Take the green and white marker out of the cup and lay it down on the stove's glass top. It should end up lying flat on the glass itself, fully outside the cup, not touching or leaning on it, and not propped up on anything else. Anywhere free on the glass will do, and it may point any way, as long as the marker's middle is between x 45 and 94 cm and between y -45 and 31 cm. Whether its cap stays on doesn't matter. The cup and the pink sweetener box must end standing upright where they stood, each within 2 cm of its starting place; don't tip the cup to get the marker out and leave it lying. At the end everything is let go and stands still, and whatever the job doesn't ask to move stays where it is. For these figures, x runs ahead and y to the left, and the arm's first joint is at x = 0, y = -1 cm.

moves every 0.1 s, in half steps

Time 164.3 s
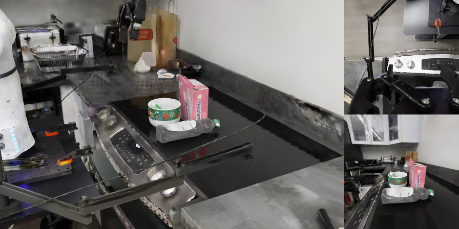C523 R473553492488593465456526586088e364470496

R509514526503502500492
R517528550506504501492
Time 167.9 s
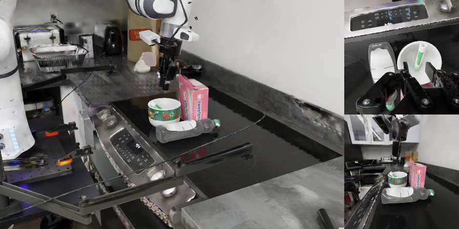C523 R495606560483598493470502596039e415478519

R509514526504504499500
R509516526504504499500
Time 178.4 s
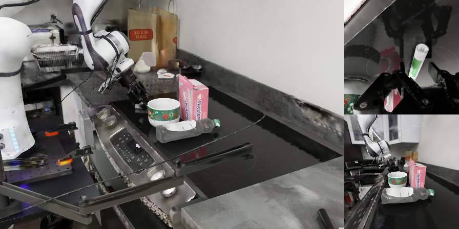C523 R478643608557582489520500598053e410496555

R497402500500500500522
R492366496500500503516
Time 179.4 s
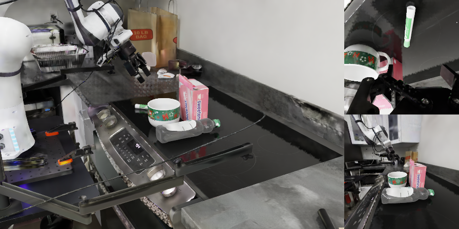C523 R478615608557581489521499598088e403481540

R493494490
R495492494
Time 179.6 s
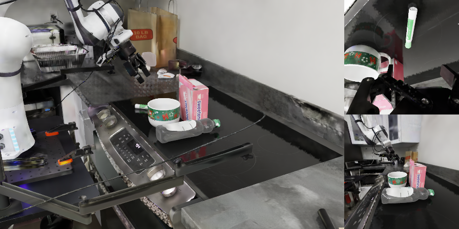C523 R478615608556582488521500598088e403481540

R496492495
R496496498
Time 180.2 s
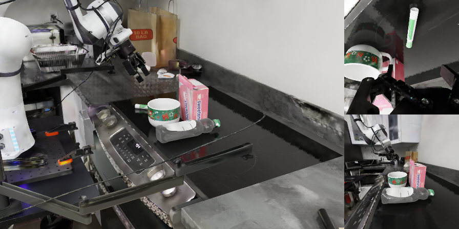C523 R477614607556582488520500598088e403480539

hold
hold
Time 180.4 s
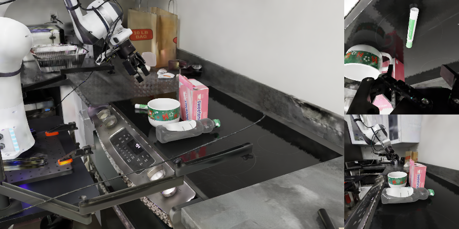C523 R477614607556582488520500598088e403480539

hold
hold
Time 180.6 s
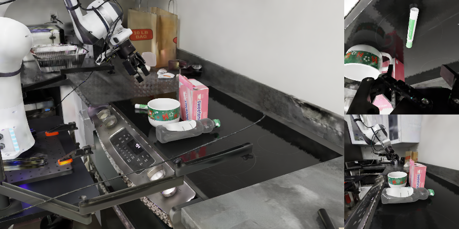C523 R477614607556582488520500598088e403480539

hold
hold
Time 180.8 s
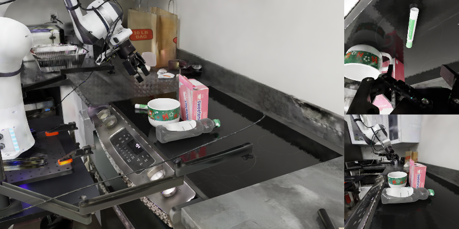C523 R477614607556582488520500598088e403480539

hold
hold
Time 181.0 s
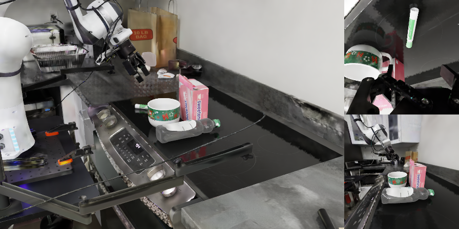C523 R477614607556582488520500598088e403480539

hold
hold
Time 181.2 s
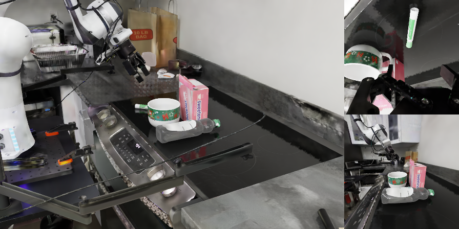C523 R477614607556582488520500598088e403480539

hold
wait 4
R502500503
done
